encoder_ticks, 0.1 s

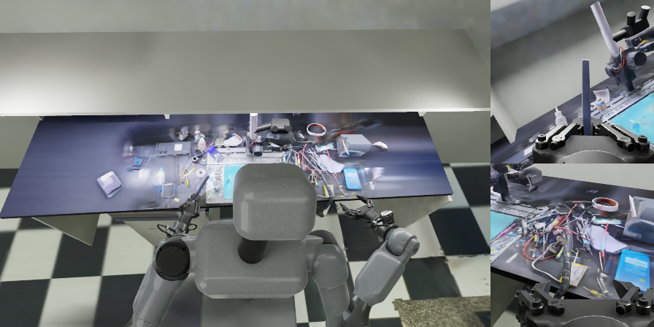R joints 83 -73 -85 116 5 -29 -79, 296 -452 97, 75 31 -58, 39 -92 2, 89. L joints 120 -63 -42 -131 5 -12 1, 335 220 127, 95 -30 -11, -32 -85 -42, 12. Camera -167 16 1283, 48 0 -87, -1 -100 0
2988,1220,1078,3371,2106,1722,1153,89,3409,1327,1571,557,2102,1909,2062,12

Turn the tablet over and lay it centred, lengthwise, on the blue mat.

2988,1220,1078,3371,2106,1722,1153,89,3319,1319,1691,560,2368,1965,2028,0
